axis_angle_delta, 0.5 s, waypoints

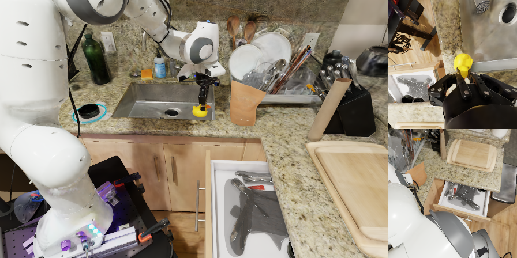R 573 157 244, -5 -4 -100, 73 68 -6, 24. Camera 83 -461 764, 45 63 -64, 82 -58 0

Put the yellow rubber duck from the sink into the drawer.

position: -5.2 -22.5 0.1; rotation: 0.30 -0.33 0.89 7.6; gripper: 0.1
